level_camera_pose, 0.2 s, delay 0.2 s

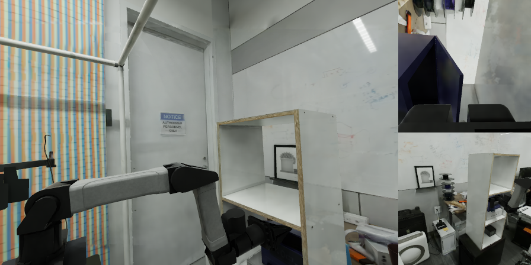R 277 308 540, 89 -7 44, -10 -99 4, 0. Camera 236, 0 -4 100, 100 4 0
R569577385589493544490401504000

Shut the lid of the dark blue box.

R565591384588512545509401510000
